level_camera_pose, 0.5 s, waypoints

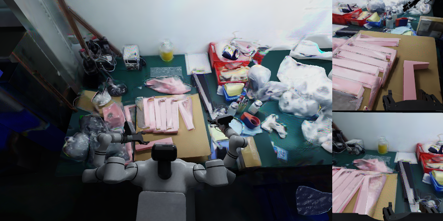R 314 1091 601, -18 59 79, 97 -1 23, 66. L -173 1155 479, 63 71 30, 40 3 -92, 66. Camera 1358, -2 85 52, 100 2 0
R578773400482559579597499523066 L457789370563571530540503408066

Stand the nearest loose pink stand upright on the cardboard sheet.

L465792363560579513522500402066
